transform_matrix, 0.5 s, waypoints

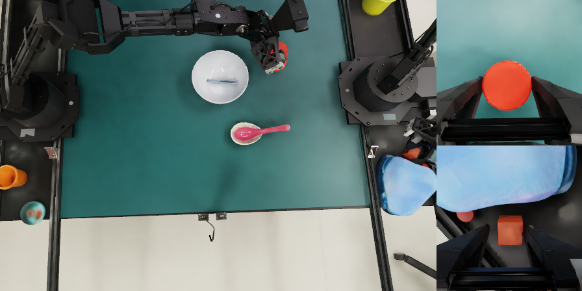R -179 -550 21, -21 13 -97, 58 82 -2, 37. L 107 -192 70, 8 -58 -81, -98 -17 2, 53. Camera -276 -12 764, 19 -1 -98, -5 -100 0
right matrix: -0.788 0.579 -0.212 -0.179 0.564 0.815 0.130 -0.550 0.249 -0.017 -0.968 0.021; gripper: 0.037
left matrix: 0.152 -0.985 0.082 0.107 -0.800 -0.172 -0.575 -0.192 0.581 0.022 -0.814 0.070; gripper: 0.053

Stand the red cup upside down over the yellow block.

right matrix: -0.782 0.591 -0.200 -0.174 0.575 0.807 0.137 -0.544 0.243 -0.008 -0.970 0.018; gripper: 0.038
left matrix: 0.144 -0.987 0.077 0.107 -0.807 -0.162 -0.568 -0.193 0.573 0.020 -0.819 0.047; gripper: 0.035
